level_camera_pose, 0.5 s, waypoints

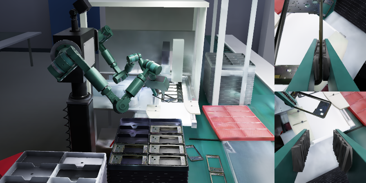R 143 622 1694, 31 75 58, 87 1 -49, 32. L 130 705 1886, 40 77 -50, -79 1 -61, 5. Camera 961, 0 34 94, 100 0 0
R536656674531575558587501451032 L532676721540577450421501439005

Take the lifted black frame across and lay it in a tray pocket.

R536651680513572569598500482031 L522662704505577436400501494000
